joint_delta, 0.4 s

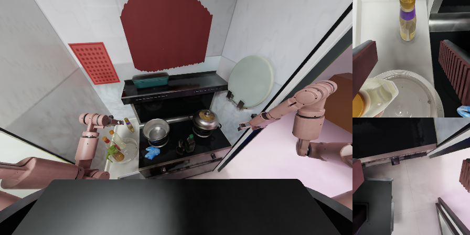R joints -72 54 120 -129 56 136 23, 436 -438 397, 30 0 -95, 4 -100 1, 81. L joints -102 -104 83 -112 16 87 -14, 575 469 288, 57 9 -81, 18 -98 2, 57. Torso joints 352. Base. Camera 59 -1 903, 69 0 -72, 0 -100 0

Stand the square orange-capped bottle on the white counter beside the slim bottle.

L559438453348532566593501 B500500500
